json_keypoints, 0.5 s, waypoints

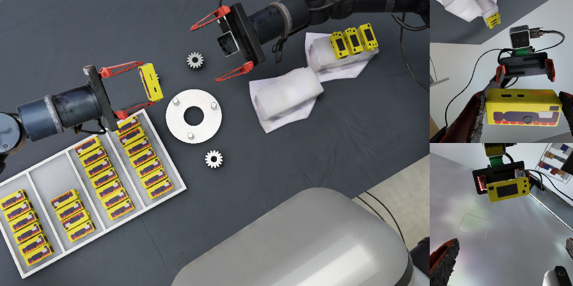R 442 -132 311, 2 99 17, -93 8 -37, 85. L 460 -7 300, -11 -95 -28, 84 -24 49, 60. Camera 217 8 919, 15 -10 -98, -55 -84 0
{"right": {"points": [439.1, -250.6, 290.9, 490.4, -136.8, 330.8, 392.9, -128.0, 291.9]}, "left": {"points": [473.5, 107.8, 333.5, 493.7, -16.3, 319.7, 426.5, 3.0, 280.6]}}

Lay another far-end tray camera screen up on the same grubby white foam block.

{"right": {"points": [454.6, -203.2, 290.5, 494.2, -95.9, 355.0, 397.8, -86.5, 310.3]}, "left": {"points": [458.8, 78.1, 342.9, 484.9, -43.7, 341.5, 424.1, -37.9, 313.7]}}
